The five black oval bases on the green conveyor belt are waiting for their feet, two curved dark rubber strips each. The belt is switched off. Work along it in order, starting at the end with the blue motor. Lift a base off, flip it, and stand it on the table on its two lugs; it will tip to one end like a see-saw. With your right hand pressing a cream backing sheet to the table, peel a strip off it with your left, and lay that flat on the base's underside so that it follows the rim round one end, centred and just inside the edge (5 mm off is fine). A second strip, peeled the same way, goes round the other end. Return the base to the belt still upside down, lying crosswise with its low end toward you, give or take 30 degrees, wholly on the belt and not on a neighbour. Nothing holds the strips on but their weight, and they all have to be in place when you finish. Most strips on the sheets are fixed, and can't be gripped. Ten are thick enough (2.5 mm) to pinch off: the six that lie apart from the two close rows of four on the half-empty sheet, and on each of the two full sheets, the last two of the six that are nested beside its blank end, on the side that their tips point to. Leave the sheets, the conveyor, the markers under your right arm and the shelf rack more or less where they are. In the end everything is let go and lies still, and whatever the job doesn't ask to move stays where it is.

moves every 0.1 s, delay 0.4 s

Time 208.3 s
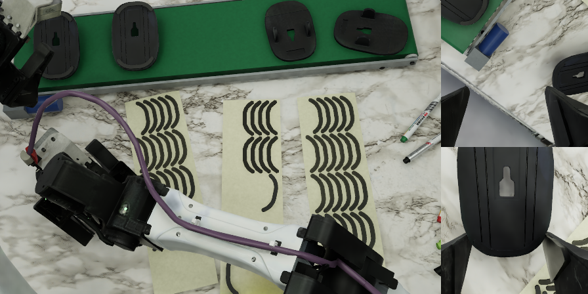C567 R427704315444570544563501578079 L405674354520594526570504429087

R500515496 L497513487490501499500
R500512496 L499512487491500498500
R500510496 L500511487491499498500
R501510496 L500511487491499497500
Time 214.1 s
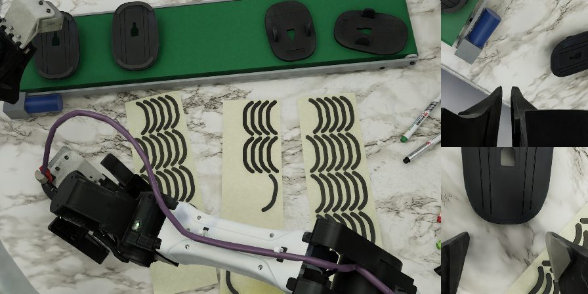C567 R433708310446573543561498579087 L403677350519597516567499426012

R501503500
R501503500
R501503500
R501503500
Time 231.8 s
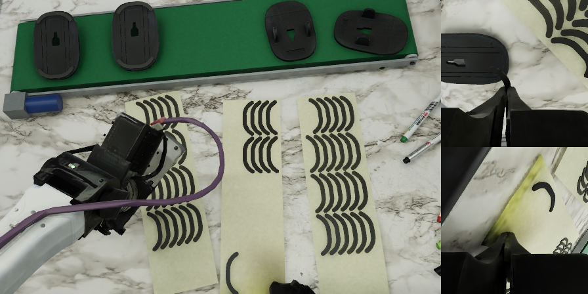C567 R499712277439574529445434552000 L437700310486593533574532441004

R506508496497500496500 L501510506501501497496
R506508496497500496500 L500512506500501497496
R506508496497500496500 L500513505500501497496
R506508496497500496500 L500513504499501497496
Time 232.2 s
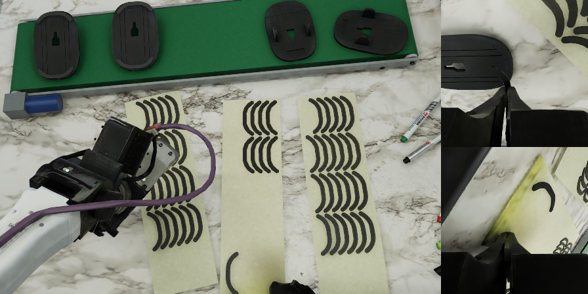C567 R499712277439574529446434552000 L434704310486593533572532439004

R506508496497500496500 L502511503499501497496
R506508496497500496500 L502508503
R506508496497500496500 L502506502
R506508496497500496500 L502506502
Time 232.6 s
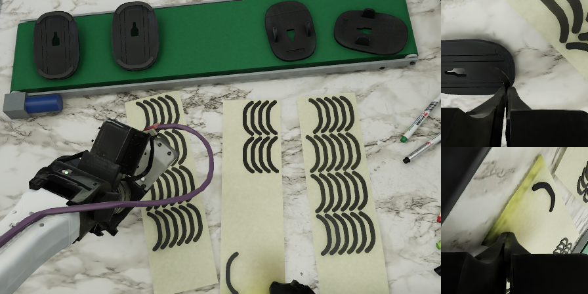C567 R499712277439574529446434552000 L434705311487593535572533439004

R506508496497500496500 L502506501
R506508496497500496500 L502506501
R506508496497500496500 L501505500
R506508496497500496500 L501504500
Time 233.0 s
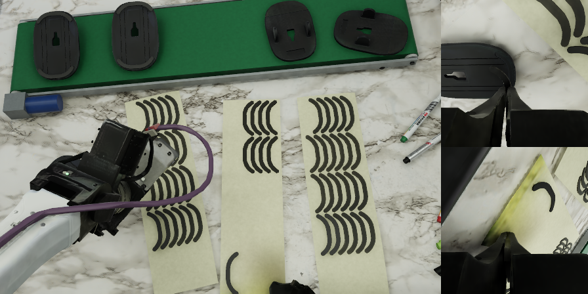C567 R499712277439574529446434552000 L433706312487593536572533439004

R506508496497500496500
R506508496497500496500
R506508496497500496500
R506508496497500496500
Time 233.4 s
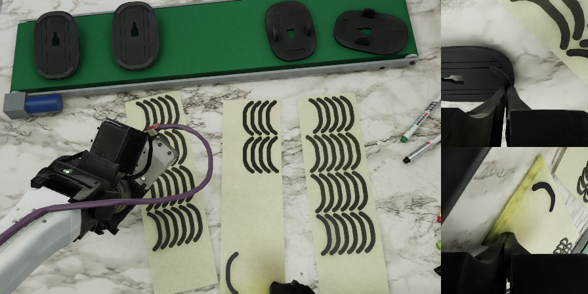C567 R499712277439574529446434552000 L434707312489593534573531439004

R506508496497500496500
R507508496497500496500 L498502500500499500496
R506508496497500496500 L498504501501497500496
R506508496497500496500 L497506502
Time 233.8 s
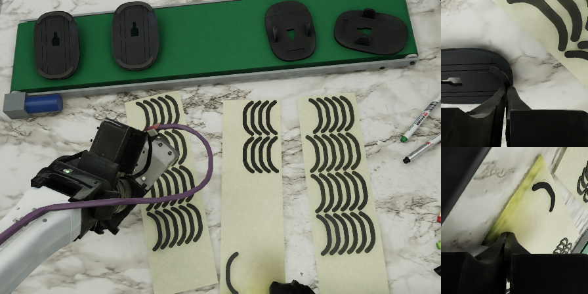C567 R499712277439574529446434552000 L434708312490593534573531438004

R507508496497500496500 L498506503
R506508496497500496500 L498506503
R506508496497500496500 L499505504
R506508496497500496500 L499504503
R506508496497500496500 L500503503
R506508496497500496500 L500501502
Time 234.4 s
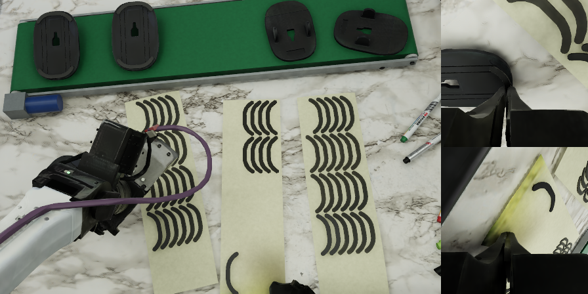C567 R499712277439574529446434552000 L433710312489594534573530439004

R506508496497500496500
R506508496497500496500
R506508496497500496500
R506508496497500496500
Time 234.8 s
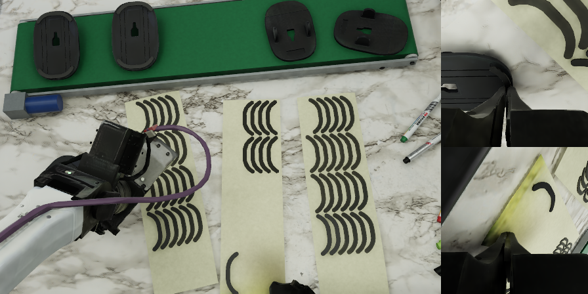C567 R499712277439574529446434552000 L433711313489593534574531440004

R506508496497500496500
R506508496497500496500
R506508496497500496500
R506508496497500496500
R506508496497500496500
R506508496497500496500
R506508496497500496500
R506508496497500496500
R506508496497500496500 L500500500500500500514
R506508496497500496500 L500500500500500500506
R506508496497500496500
R506508496497500496500 L500500500500500500495
R506508496497500496500 L500497501501500499500
R506508496497500496500 L501494503503500499500
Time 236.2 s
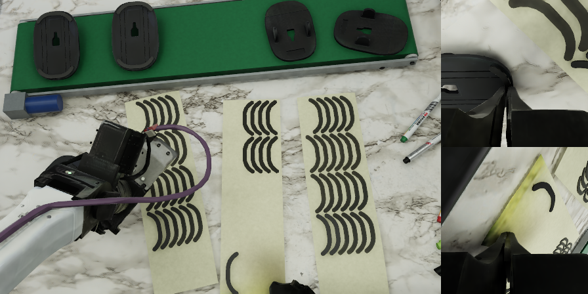C567 R499712277439574529446434552000 L433711313489593535574531440009

R506508496497500496500 L501489504505500498500
R506508496497500496500 L502484506508500497500
R506508496497500496500 L502475505506500498500
R506508496497500496500 L501470502503500499500
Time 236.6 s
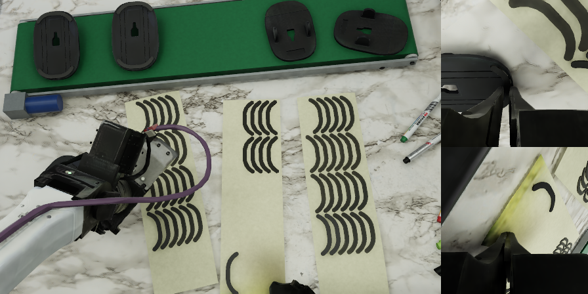C567 R499712277439574529446434552000 L433711313489593535574531440009

R506508496497500496500 L506464496497498500500
R506508496497500496500 L512457492494495499500
R506508496497500496500 L525462484492490496500
R506508496497500496500 L534473474490485494500
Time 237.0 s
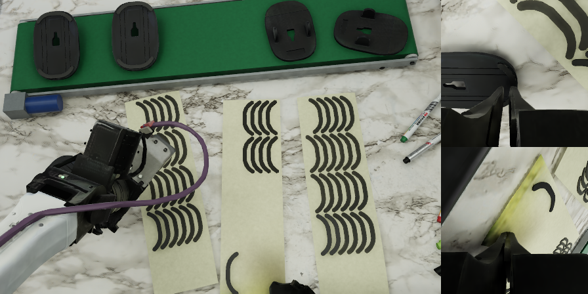C567 R499712277439574529446434552000 L433708314491592539575532442009

R506508496497500496500 L529487472489486495500
R506508496497500496500 L529495470488482495500
R506508496497500496500 L532496471489479494500
R506508496497500496500 L531494476492481494500
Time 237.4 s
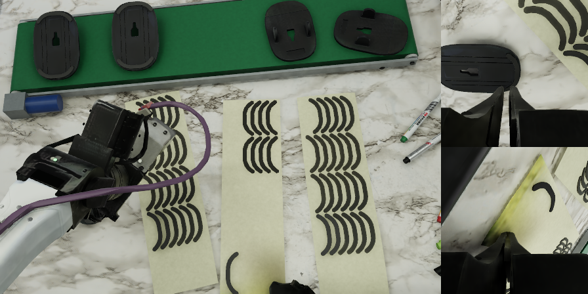C567 R499712277439574529446434552000 L438697314492592537578529445009

R506508496497500496500 L536494476492480493500
R506508496497500496500 L537495476492478493500
R506508496497500496500 L533496479493480494500
R506508496497500496500 L537497477492480494500
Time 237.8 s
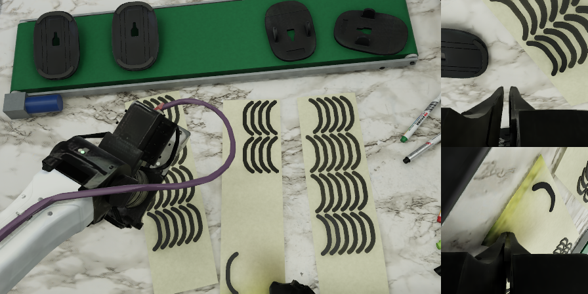C567 R499712277439574529446434552000 L447696307491596527586521454009

R506508496497500496500 L538496476492479494500
R507508496497500496500 L534495479492481495500
R506508496497500496500 L537496478492480495500
R506508496497500496500 L538498476491478495500
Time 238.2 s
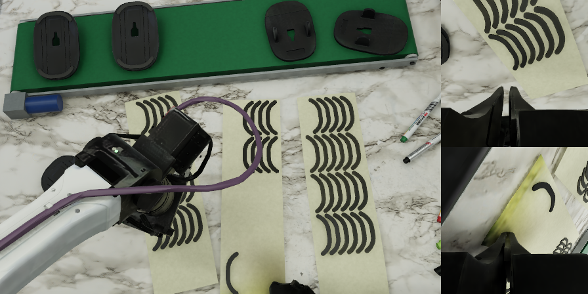C567 R499712277439574529445434552000 L457697301494598519594513467009

R507508496497500496500 L534497478492480496500
R506508496497500496500 L536502477492480496500
R506508496497500496500 L535504478492480496500
R506508496497500496500 L533505481493482497500
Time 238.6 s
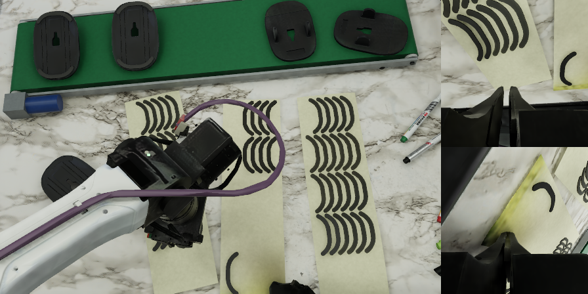C567 R499712277439574529446434552000 L467697296496599512598506483009

R506508496497500496500 L528510487495486496500
R506508496497500496500 L523512494498490496500
R506508496497500496500 L518513497500493496500
R506508496497500496500 L512515496499495497500
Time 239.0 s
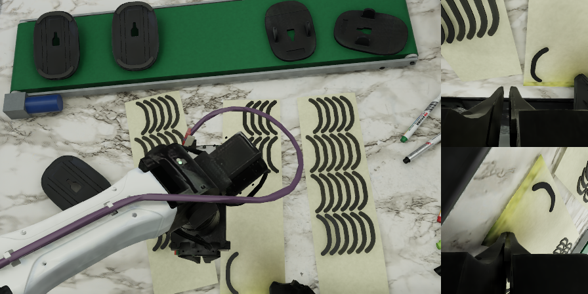C567 R499712277439574529446434552000 L476700290497600505600503500009

R506508496497500496500 L507514494499497499500
R506508496497500496500 L505511495
R506508496497500496500 L505510496
R506508496497500496500 L503510495500500499500
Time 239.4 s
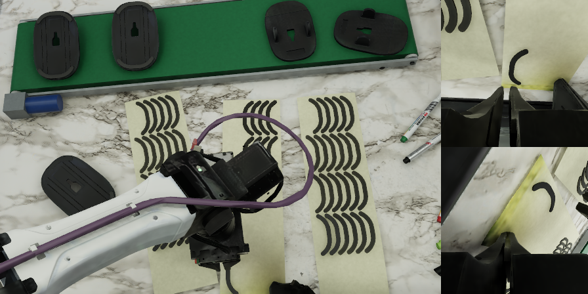C567 R499712277439574529446434552000 L482704289501600503599499510009

R506508496497500496500 L502511495
R507508496497500496500 L501511494
R506508496497500496500 L503507496
R506508496497500496500 L503505496
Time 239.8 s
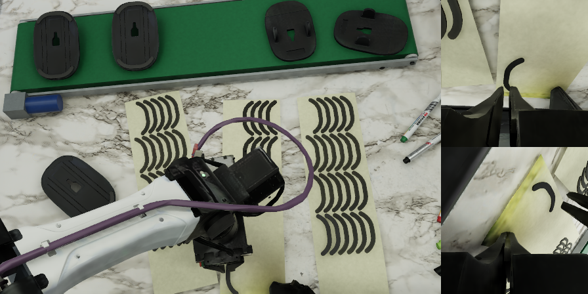C567 R499712277439574529446434552000 L484707289502600503599497512009

R506508496497500496500 L502503495
R506508496497500496500 L501502494
R506508496497500496500 L500501493
R506508496497500496500 L499501494
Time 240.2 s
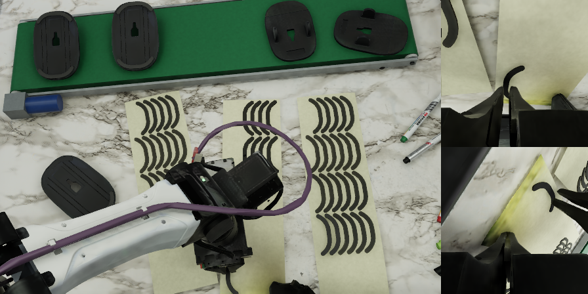C567 R499712277439574529446434552000 L484710289503600504599496513009

R506508496497500496500 L498501495
R506508496497500496500 L497501497
R506508496497500496500 L497501498
R506508496497500496500 L498500498
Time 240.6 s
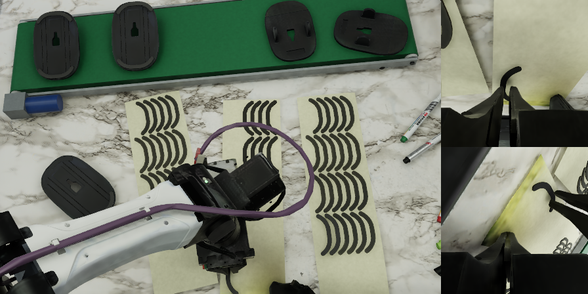C567 R499712277439574529446434552000 L485710289504600504599496512009

R506508496497500496500 L498500498
R506508496497500496500 L498499499
R507508496497500496500
R506508496497500496500
R507508496497500496500
R506508496497500496500
R506508496497500496500
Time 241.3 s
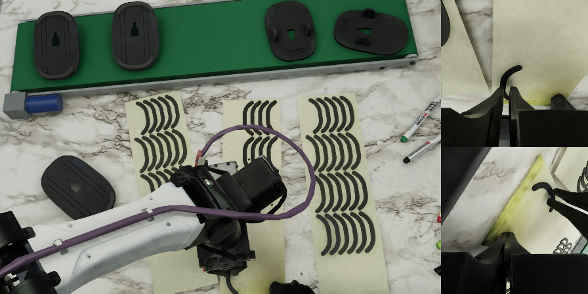C567 R499712277439574529446434552000 L484711288503600503599497512009

R506508496497500496500 L501500499500500499509
R506508496497500496500 L501500498500500500510
R506508496497500496500 L501501496500500500508
R507508496497500496500 L500502495
R506508496497500496500 L499504495499499501500
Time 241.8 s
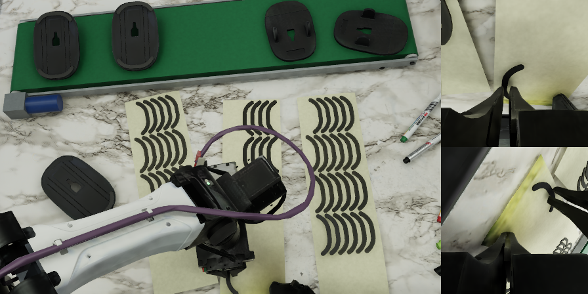C567 R499712277439574529446434552000 L484711288502600503599497512009

R507508496497500496500 L498506495499499502500
R507508496497500496500 L498507496498499502500
R506508496497500496500 L497509496498499503500
R507508496497500496500 L496509496498499503500
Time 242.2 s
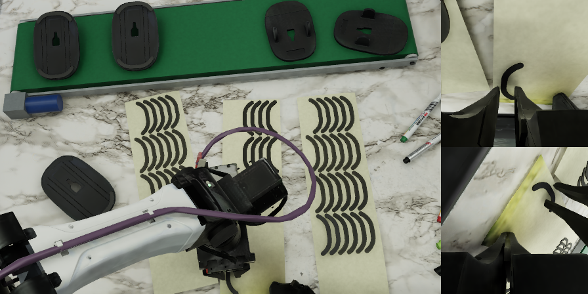C567 R499712277439574529446434552000 L484711287502600502599498512018

R506508496497500496500 L496509497498499503500
R506508496497500496500 L497508497498499503500
R506508496497500496500 L498508498498500503500
R506508496497500496500 L498507498
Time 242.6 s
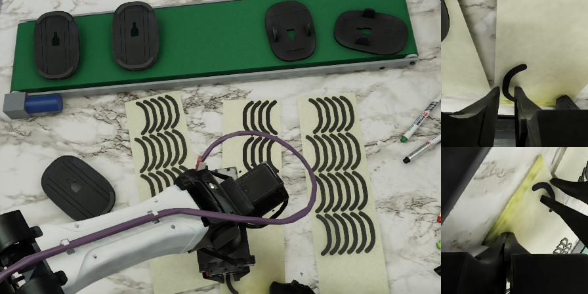C567 R499712277439574529446434552000 L484712286500600501599500512018

R506508496497500496500 L499507499
R506508496497500496500 L499507499
R506508496497500496500 L499507499
R506508496497500496500 L499507499
R506508496497500496500 L499507498
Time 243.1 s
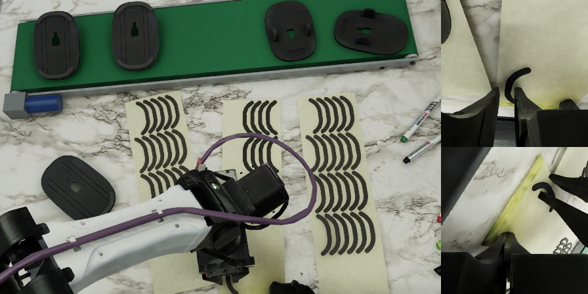C567 R499712277439574529446434552000 L483713285499600500599501513018

R506508496497500496500 L499507498
R506508496497500496500 L499507499
R506508496497500496500 L499507499
R506508496497500496500 L499507498
R507508496497500496500 L499507499
R506508496497500496500 L499507499
R507508496497500496500 L499507498
R506508496497500496500 L499507498499500502482
R506508496497500496500 L499507498499500502482
R506508496497500496500 L497506498499500502488
R507508496497500496500 L497506498499500502495
R507508496497500496500 L497505498503500499495
R507508496497500496500 L497505498507500497495
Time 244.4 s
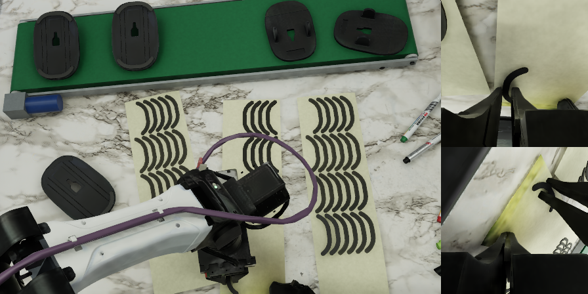C567 R499712277439574529446434552000 L484713285499600499599501513009

R507508496497500496500 L497504498511500494495
R507508496497500496500 L497503498514499493495
R507508496497500496500 L497503499515499492495
R507508496497500496500 L498503499515498492495
R507508496497500496500 L498503499514498492495
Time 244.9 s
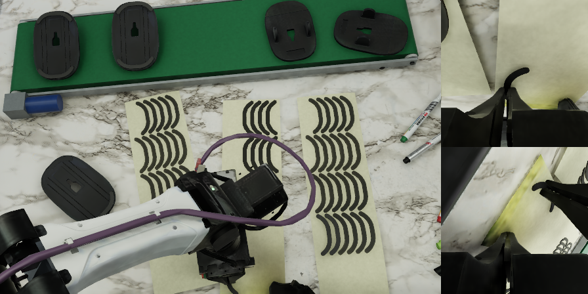C567 R499712277439574529446434552000 L483713285501600502599498513005

R507508496497500496500 L497503499514497492495
R507508496497500496500 L496503499513497493495
R507508496497500496500 L496503499514496492495
R507508496497500496500 L496503499514496493495
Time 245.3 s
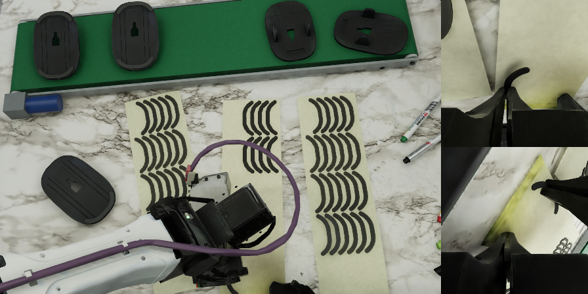C567 R499712277439574529446434552000 L483713285511598516598487513005

R507508496497500496500 L496503499514496492495
R507508496497500496500 L494502501509497495495
R507508496497500496500 L493500502505498497495
R507508496497500496500 L491498503
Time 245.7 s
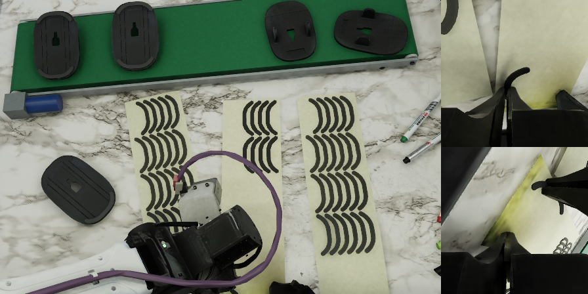C567 R499712277439574529446434552000 L483712285520593530596476513005

R507508496497500496500 L489495504
R507508496497500496500 L489490503
R507508496497500496500 L489486504
R507508496497500496500 L494482504
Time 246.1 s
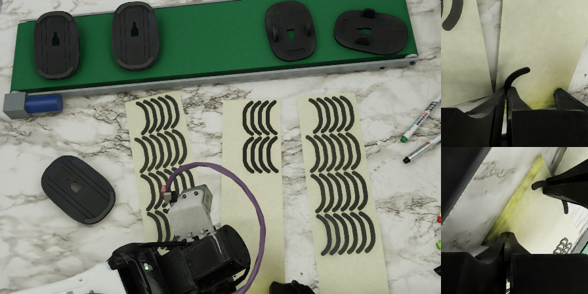C567 R499712277439574529446434552000 L483711285525589538594468512005

R507508496497500496500 L499480506503500499495
R507508496497500496500 L504480507503500497495
R507508496497500496500 L507481509504500496495
R507508496497500496500 L508483509504500495495
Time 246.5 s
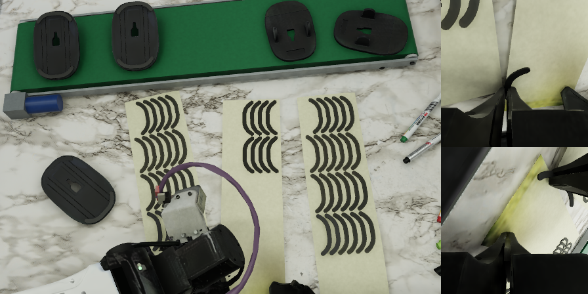C567 R499712277439574529446434552000 L480711284522590537595471513005

R507508496497500496500 L508485509504500495495
R507508496497500496500 L509484510505500495495
R507508496497500496500 L509484510505500494495
R507508496497500496500 L509485510504500495495
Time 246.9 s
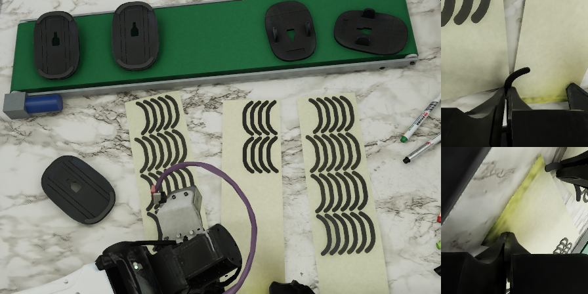C567 R499712277439574529446434552000 L478710284520591536596474514005

R507508496497500496500 L506490508503500497495
R507508496497500496500 L503496505
R507508496497500496500 L501501502
R507508496497500496500 L500502501
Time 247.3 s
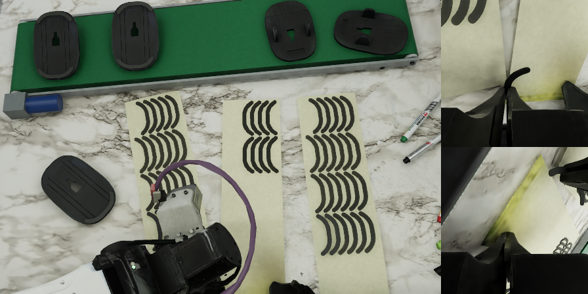C567 R499712277439574529446434552000 L479708284522590537595471513005

R507508496497500496500 L500502501
R507508496497500496500 L500502501
R507508496497500496500 L500502501
R507508496497500496500 L500502501
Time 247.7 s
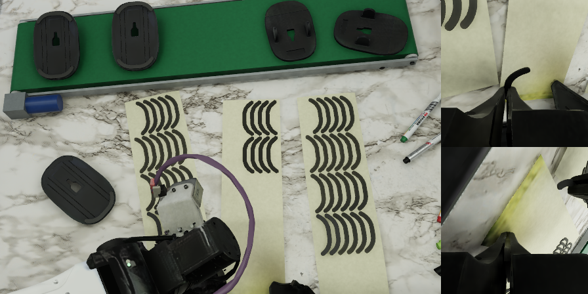C567 R499712277439574529446434552000 L480705286524589539594469512005

R507508496497500496500
R507508496497500496500
R507508496497500496500
R507508496497500496500
R507508496497500496500
R507508496497500496500
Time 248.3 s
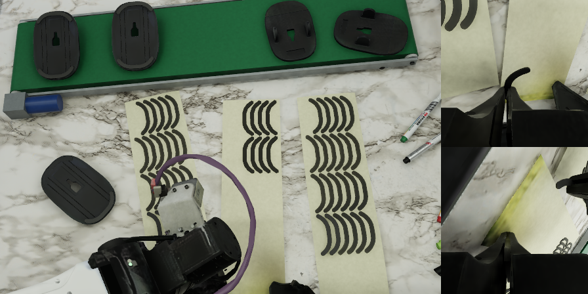C567 R499712277439574529446434552000 L480706286524589539594469512005

R507508496497500496500
R505504496497500498500 L499496499500501501495
R504500497498500499500 L499491498
R502495497498500501500 L499487498500502503495
R501490497498500503500 L500482498500503504495
R499484497499500505500 L495480500499504506495
R497478498499500507500 L489480501499506508495
R497469501500501505500 L483482501498507510495
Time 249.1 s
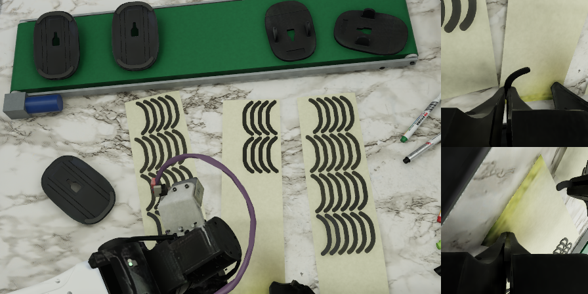C567 R499712277439574529446434552000 L480705286524589539594469512005

R497461504501502504500 L480483501497507511495
R500450508499505501500 L474485502496509512495
R498438513498507500500 L469488504496510513495
R497446513498507501500 L473494501495509511495
